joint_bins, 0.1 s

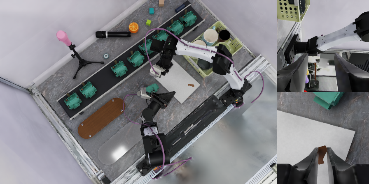R joints 29 131 114 -75 -37 -79, 335 -29 86, -33 52 -79, 92 35 -16, 14. L joints -29 94 17 73 44 -90, 214 21 162, 29 -96 -4, 4 -3 100, 38. Camera 138 300 1402, 15 -12 -98, -62 -78 0

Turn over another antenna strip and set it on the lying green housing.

124 125 122 130 119 136 33 128 127 128 127 128 129 115
